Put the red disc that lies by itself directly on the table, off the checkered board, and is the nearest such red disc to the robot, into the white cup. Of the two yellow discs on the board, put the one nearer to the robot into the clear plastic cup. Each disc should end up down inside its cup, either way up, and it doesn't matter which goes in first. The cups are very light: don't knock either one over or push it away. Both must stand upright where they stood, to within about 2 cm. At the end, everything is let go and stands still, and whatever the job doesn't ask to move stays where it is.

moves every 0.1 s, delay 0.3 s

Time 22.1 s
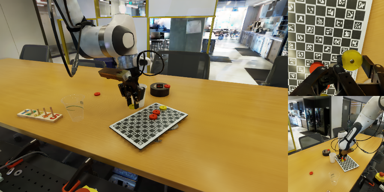C526 R487586390507600494424509565036e440443318

R449477491501498505490
R448482492501498504490
R447486493501498504490
R446489493501499504490
R445492493501500503490
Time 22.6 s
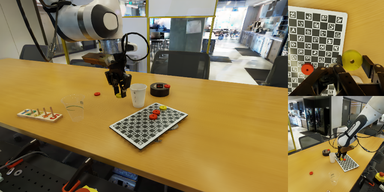C526 R473575391505600497424506565036e429437309

R448493494501501503490
R448494495
R448495496502501502490
R450495496
R451496496
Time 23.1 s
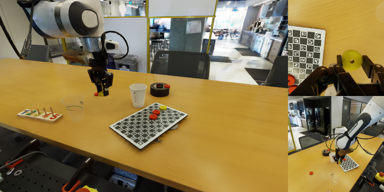C526 R455573391502600498422503563036e423435304

R455496496
R460496497
R466496497
R477495496
R480495496
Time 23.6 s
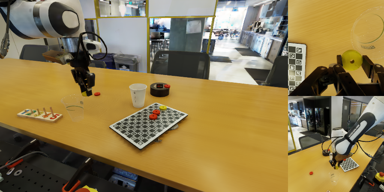C526 R437573392501600499422502563036e418434302

R483496496
R482496497
R483496497
R484496497
R485496496
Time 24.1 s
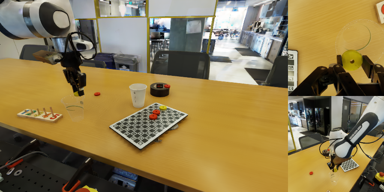C526 R430573392501600499422502563036e416434301

R485496496
R485496496
R488496496
R491495496
R494495496
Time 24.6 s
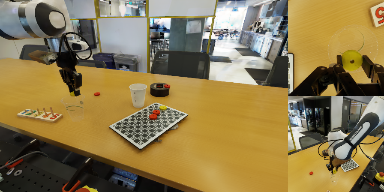C526 R426574392501600499422502563036e415434302

R495495496
R495496496
R495496495
R496496496
R499497497
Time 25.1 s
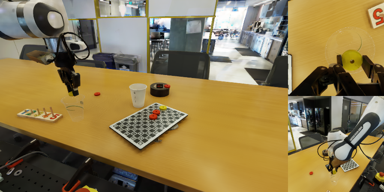C526 R424573392501600499423502563036e415434301

R501498498
R502499499
R502501500
hold
hold
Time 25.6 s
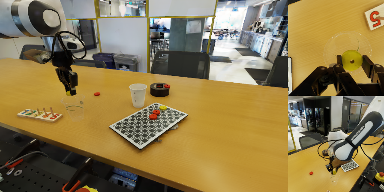C526 R422572391501600500424501564036e413433299

hold
hold
hold
hold
R499511500
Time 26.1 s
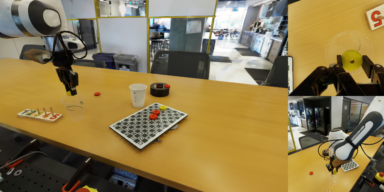C526 R423572391501600500423501564036e414433299

R499522500
R499528500
R500531500
R501528501
R501523502
R501515503
R501509503
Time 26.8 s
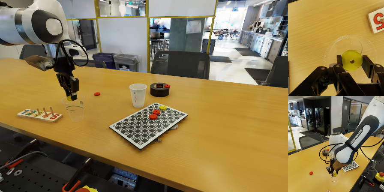C526 R422579390499600500422500563036e416434303

R502504503500502499514
R503502503501502499508
R503502503501502499508
R502502503
R501487502
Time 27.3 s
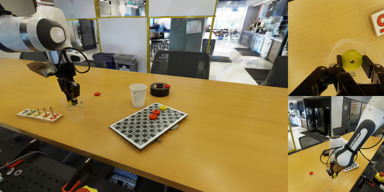C526 R422583390499600499422499563038e418435308

R501472501
R501449501
R500430499
R498420497499499500540
R495418495500498500540
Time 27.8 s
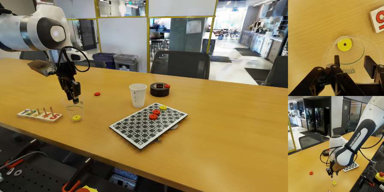C526 R423581391499600500423499564043e417435306

R494440494500497501538
R493464493500497501530
R493484493499497502521
R493494494499498503513
R494497495499498504500
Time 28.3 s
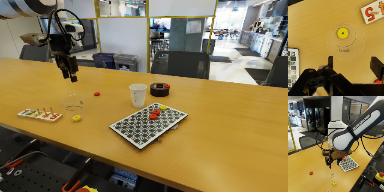C526 R424557393502600501424501565067e409432290

R494497495499498504500
R495497496499498503500
R496497497
R497497499
R499497500
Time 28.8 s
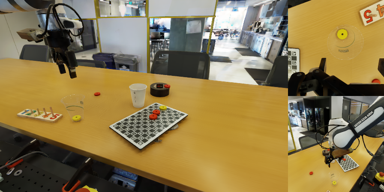C526 R424555392501600500424500564084e407432287

R500497500
hold
hold
hold
hold
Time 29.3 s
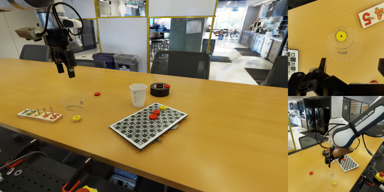C526 R423555391500600500423500564084e407432286

hold
hold
hold
hold
hold
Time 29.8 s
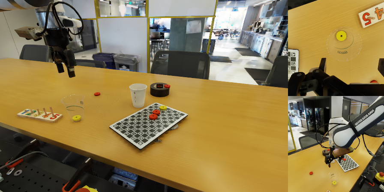C526 R423554391500600500423500564084e407432286

hold
hold
hold
hold
hold
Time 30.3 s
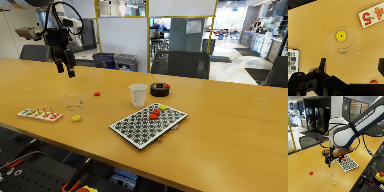C526 R423554391500600500423500564084e407432286

hold
hold
hold
hold
hold
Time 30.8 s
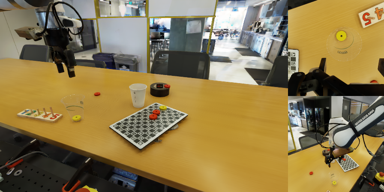C526 R423554391500600500423500564084e407432286

done
